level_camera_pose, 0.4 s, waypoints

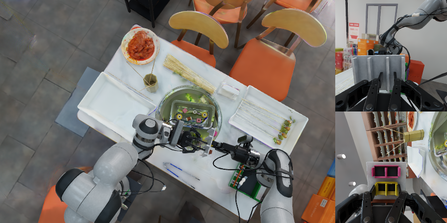R 209 1195 8, -94 -5 35, -9 99 -10, 58. L 169 1192 -3, 93 5 -35, -34 -11 -93, 31. Camera 1475, 0 99 14, 100 0 0
R552799252406495535491599490058 L542798249593505465466489407031

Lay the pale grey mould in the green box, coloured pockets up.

R563802245407511535506599485056 L529797254594504465466488407030
